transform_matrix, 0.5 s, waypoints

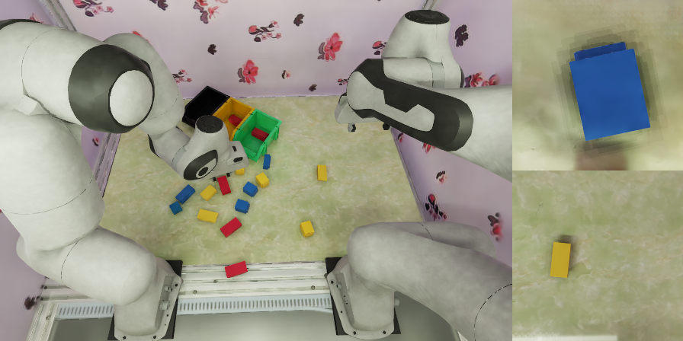R 327 -305 316, -2 -3 -100, 4 -100 3, 78. L 340 113 38, 1 1 -100, 33 -94 0, 42. Camera -115 1 851, 51 -1 -86, -2 -100 0
right matrix: 0.999 0.035 -0.017 0.327 0.035 -0.999 -0.030 -0.305 -0.018 0.029 -0.999 0.316; gripper: 0.078
left matrix: 0.945 0.327 0.007 0.340 0.327 -0.945 0.006 0.113 0.008 -0.003 -1.000 0.038; gripper: 0.042

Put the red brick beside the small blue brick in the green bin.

left matrix: 0.945 0.327 0.003 0.340 0.327 -0.945 0.005 0.112 0.004 -0.003 -1.000 0.019; gripper: 0.044
